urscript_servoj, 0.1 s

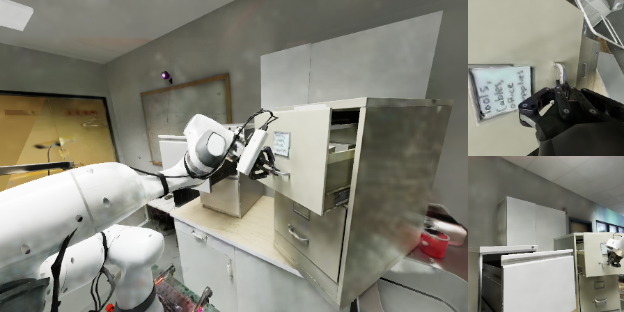R joints 20 -64 -45 -140 -77 131 -49, 385 -358 533, 64 -52 -56, -48 29 -83, 12. Camera -176 -552 734, 81 54 -23, 54 -84 -5
servoj([0.3570, -1.1200, -0.7907, -2.4492, -1.3429, 2.2927, -0.8539])
rq_move(219)

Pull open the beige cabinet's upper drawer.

servoj([0.2611, -1.2639, -0.6898, -2.5528, -1.2510, 2.1963, -0.9378])
rq_move(255)
